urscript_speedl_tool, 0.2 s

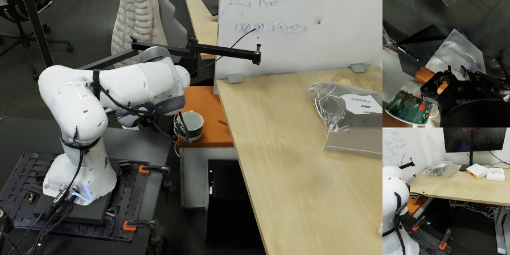R -127 1298 1231, 55 84 -1, -49 33 81, 36. Camera 1001, 0 71 70, 100 0 0

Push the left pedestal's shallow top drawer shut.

speedl(in_tool([0.005, 0.003, 0.008, 0.01, 0.03, 0.01]), a=5)
rq_move(152)
